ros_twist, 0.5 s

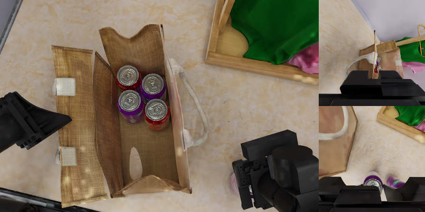R 199 -204 121, 39 22 -89, 48 -87 0, 63. L 231 214 208, 75 -38 -54, 24 -60 76, 2. Camera 147 -3 762, 27 6 -96, 22 -98 0

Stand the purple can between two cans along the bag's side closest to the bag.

right_twist: {linear: {x: -0.002, y: 0.000, z: -0.012}, angular: {x: 0.00, y: 0.00, z: -0.01}}
right_gripper: {position: 0.062}
left_twist: {linear: {x: 0.000, y: 0.000, z: 0.000}, angular: {x: 0.00, y: 0.00, z: 0.00}}
left_gripper: {position: 0.000}
